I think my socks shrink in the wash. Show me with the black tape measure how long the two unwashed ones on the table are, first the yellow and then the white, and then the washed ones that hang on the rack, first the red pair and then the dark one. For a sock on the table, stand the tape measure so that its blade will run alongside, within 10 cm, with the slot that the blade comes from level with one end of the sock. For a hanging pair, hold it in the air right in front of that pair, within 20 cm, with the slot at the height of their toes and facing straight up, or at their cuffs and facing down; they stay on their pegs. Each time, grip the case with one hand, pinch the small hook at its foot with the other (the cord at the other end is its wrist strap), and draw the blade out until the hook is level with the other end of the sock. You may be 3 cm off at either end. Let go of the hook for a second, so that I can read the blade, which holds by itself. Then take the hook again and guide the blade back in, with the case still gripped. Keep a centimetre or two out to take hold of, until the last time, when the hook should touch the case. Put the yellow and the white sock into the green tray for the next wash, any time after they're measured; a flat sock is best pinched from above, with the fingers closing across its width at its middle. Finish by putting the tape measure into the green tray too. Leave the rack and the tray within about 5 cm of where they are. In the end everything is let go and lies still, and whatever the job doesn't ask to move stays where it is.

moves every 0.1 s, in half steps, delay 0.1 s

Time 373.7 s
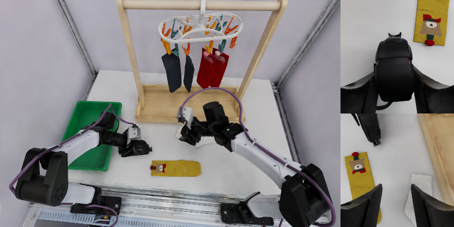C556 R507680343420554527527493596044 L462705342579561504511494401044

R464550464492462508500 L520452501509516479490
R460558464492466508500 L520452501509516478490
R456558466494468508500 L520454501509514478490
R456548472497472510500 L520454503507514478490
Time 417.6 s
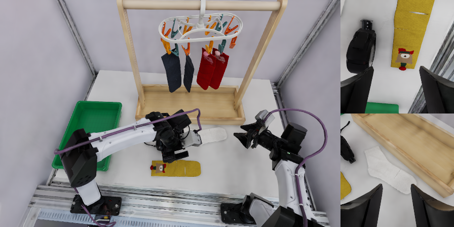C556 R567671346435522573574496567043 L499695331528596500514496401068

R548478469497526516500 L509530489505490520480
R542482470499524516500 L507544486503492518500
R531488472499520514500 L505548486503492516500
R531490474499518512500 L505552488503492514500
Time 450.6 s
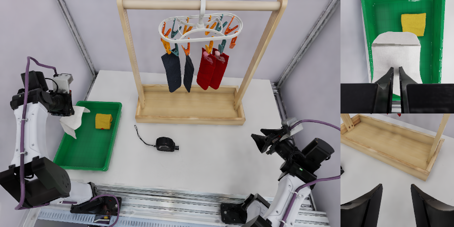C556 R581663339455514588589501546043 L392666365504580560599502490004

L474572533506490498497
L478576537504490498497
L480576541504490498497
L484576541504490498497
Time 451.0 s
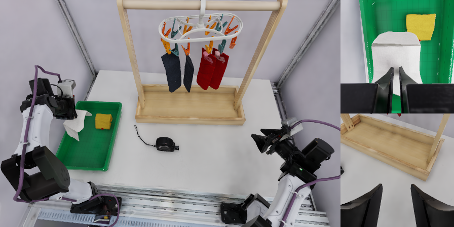C556 R581663339455514588589501546043 L389678369504581558600501492004

L490578541502492498497
L496578540502494498497
L498566536
L501564528502496500497
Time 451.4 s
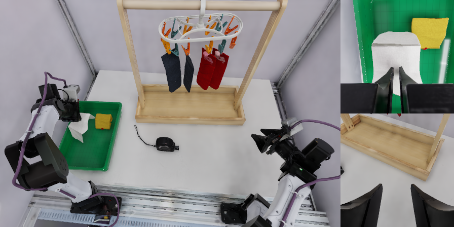C556 R581663339455514588589501546043 L388692374504582556600500494004

L501556520
L501556512500496498497
L500550502496496496497
L502540498496496496497
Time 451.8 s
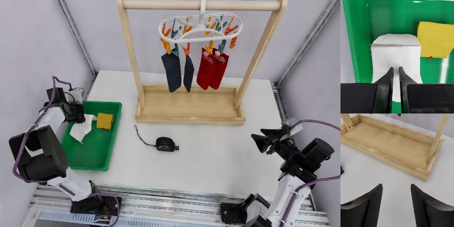C556 R581663339455514588589501546043 L388700377504582558600500493004

L505540490494496496497
L505536490496496496497
L506530492496496496497
L504526494498496496497
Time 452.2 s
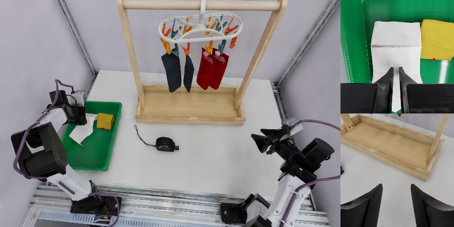C556 R581663339455514588589501546043 L388705377504583556600499493004

L504520494
L506520492498496496497
L506520492496496496497
L506522492496496496497
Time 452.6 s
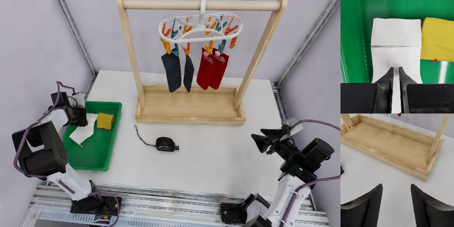C556 R581663339455514588589501546043 L388707377504583555600499493004

L506518492496496496497
L506514492496496496497
L506508492
L506508494
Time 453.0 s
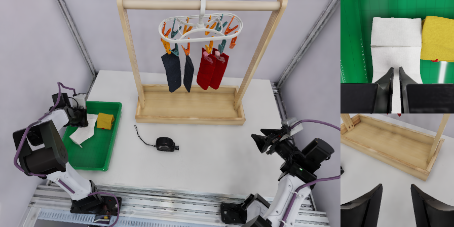C556 R581663339455514588589501546043 L388709376505584554600499493004

L506508494
L506508494
L506506494
L504506494
L502504496
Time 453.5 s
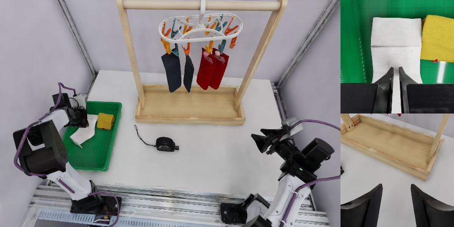C556 R581663339455514588589501546043 L389710376505584554600498494004

hold
hold
hold
hold
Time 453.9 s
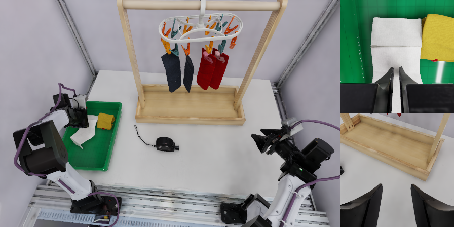C556 R581663339455514588589501546043 L389710376505584553600497495004

L500500500500500500540
L500500500500500500540
L500498500500500500533
hold
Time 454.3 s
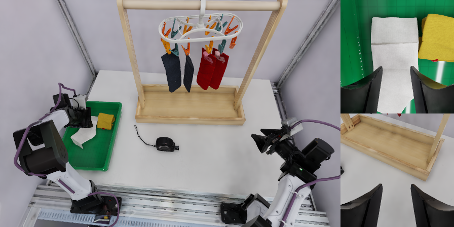C556 R581663339455514588589501546043 L389710376505584553600497495042

hold
hold
hold
L505496478492502498500
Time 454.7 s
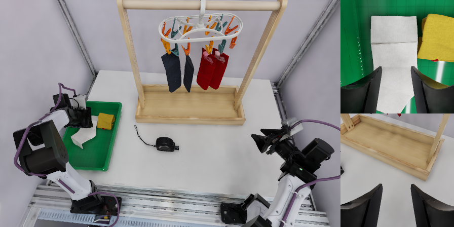C556 R581663339455514588589501546043 L389710376505584553600497495043

L510494457484502497500
L511470441480502497500
L506440434482500499500
L513406441488504503500
L522382455496508506500
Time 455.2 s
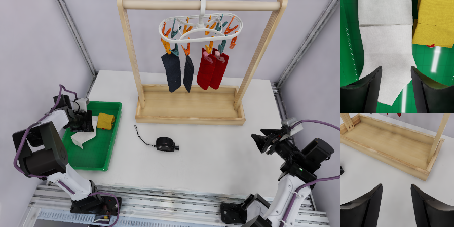C556 R581663339455514588589501546043 L392710368508590544600493496043

L542392470498514508500
L565414475496520508500
L567442478494520506500
L571454478492520504500
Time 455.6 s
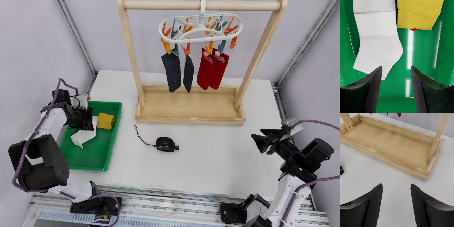C556 R581663339455514588589501546043 L399698363508591542599496490043

L569454484494516504500
L573450488496516504500
L582444492500520504500
L582444492500520504500
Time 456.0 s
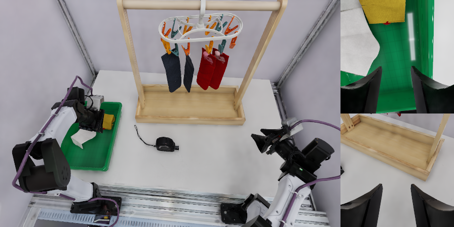C556 R581663339455514588589501546043 L412696361512593534597496478043

L578446492500520504500
L578448494502522506537
L580452494502526506537
L568456494502524506526
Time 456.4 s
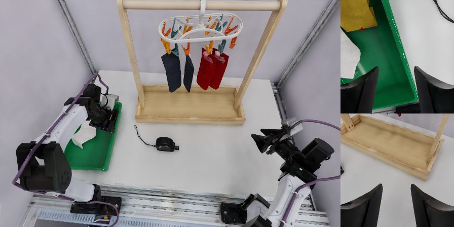C556 R581663339455514588589501546043 L426693360515594530593497464067

L570460492500530506500
L570464492500534506500
L576474490496542508500
L577484486495548510500
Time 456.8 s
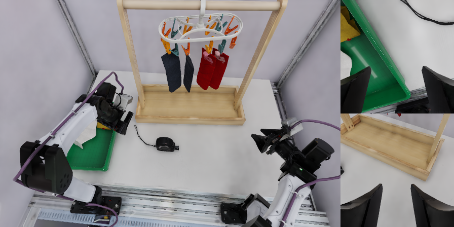C556 R581663339455514588589501546043 L438689359518595527586499450080

L571490486493552512500
L565490485495552514500
L565486487495554514500
L565486487497554512500
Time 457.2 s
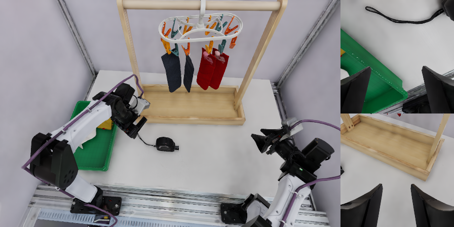C556 R581663339455514588589501546043 L452690357519596518571499430080

L565486487497556512500
L565488485495556512500
L565488485495556514500
L567488484495556514500
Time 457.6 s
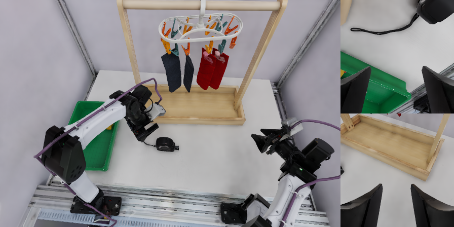C556 R581663339455514588589501546043 L464691355518598511551500414080

L565488483493556514500
L563488483493556514500
L563488485493556512500
L559488485495552512500
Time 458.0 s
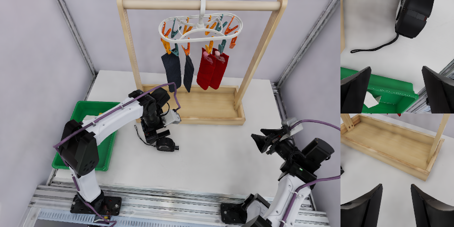C556 R581663339455514588589501546043 L478691353514599503527499404080

L539486488494540508500
L534488492496534506500
L526488495498528506500
L530490498498526504500
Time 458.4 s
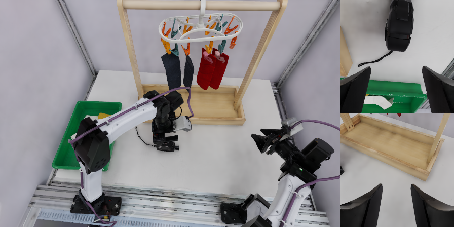C556 R581663339455514588589501546043 L487692351511599499508498400080

L526492499498522504500
L522494495498520504500
L514494495498516502500
L512494497498514502500
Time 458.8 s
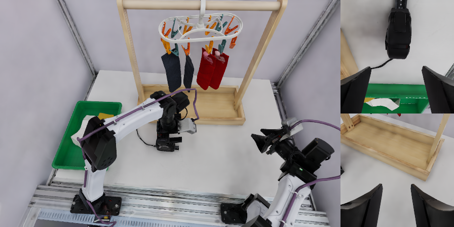C556 R581663339455514588589501546043 L491693351510599498500498400080

L512494499500512502500
L510494499500512502500
L504496498498510502500
L500496498498508502500
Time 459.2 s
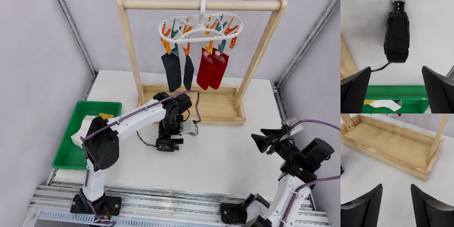C556 R581663339455514588589501546043 L493695350509600497497497400080

L498494500498506502500
L498494500498506502500
L498492500500506500500
L498492500500506500500
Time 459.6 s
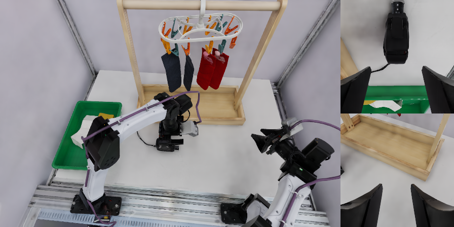C556 R581663339455514588589501546043 L493695350508600497496497400080

L498490500500506500500
L498490500500506500500
L498490500
L498490500
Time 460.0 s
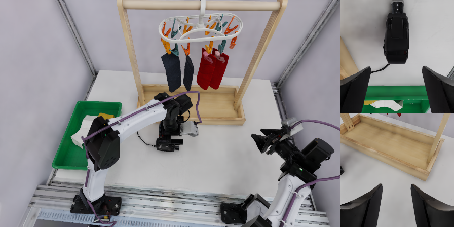C556 R581663339455514588589501546043 L493695350508600497495497400080

L498490500
L500492500
L500494500
L500496500
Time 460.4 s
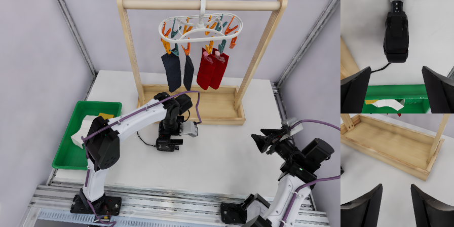C556 R581663339455514588589501546043 L493695350508600496493497400080

hold
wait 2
L498504502502500504500
L494512506504498508500
L494530508507500516500
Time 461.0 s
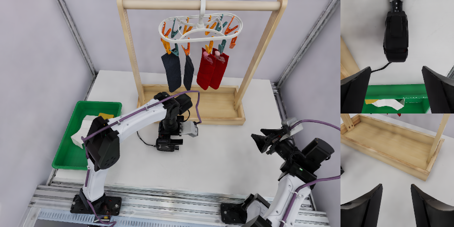C556 R581663339455514588589501546043 L493694350508600496493497400080

L495546510507500522500
L498570506505502528500
L500580506503500526500
L500568506503500520500
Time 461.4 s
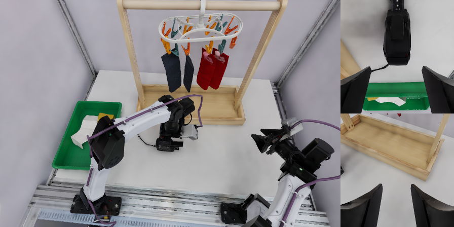C556 R581663339455514588589501546043 L492700351499600498491498400080

L500556508505498514500
L498548506505496510500
L498548502505496510500
L496550498503496510500
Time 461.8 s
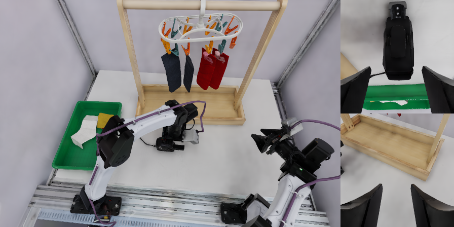C556 R581663339455514588589501546043 L493706351493600498490498401080

L492548494501496510500
L487548491499496510500
L483548489497494510500
L483546489497494510500
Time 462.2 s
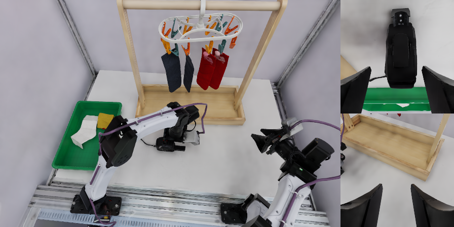C556 R581663339455514588589501546043 L494709352493600500489499401080

L481546487497494510500
L481544487497496510500
L481538487497496510500
L483534489497496510500
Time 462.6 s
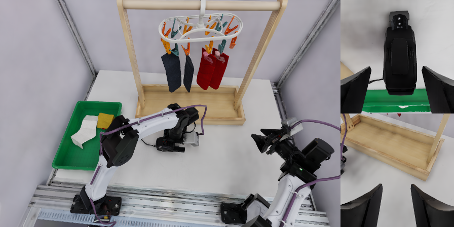C556 R581663339455514588589501546043 L494711352492600499489498401080

L483532489499496510460
L483530489498496508460
L485528491498496508460
L488528499500496506460
